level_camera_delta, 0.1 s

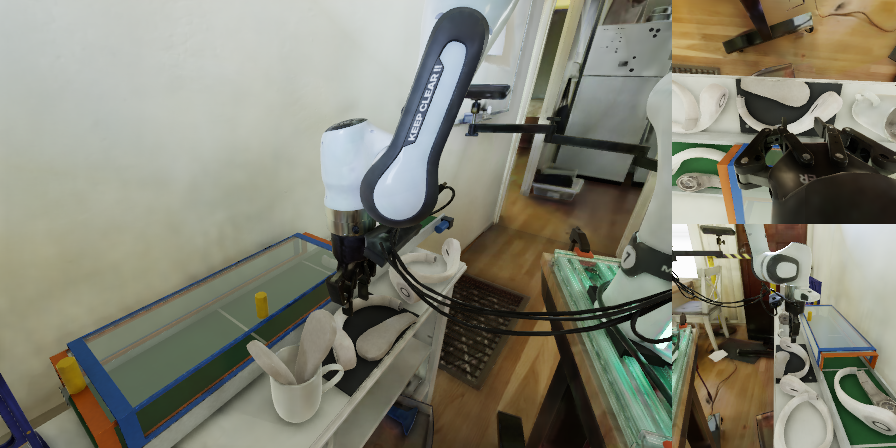R 41 413 526, 6 100 2, -59 5 -81, 54. Camera 514, 0 42 91, 100 0 0

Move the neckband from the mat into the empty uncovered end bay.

R483481487500560506501
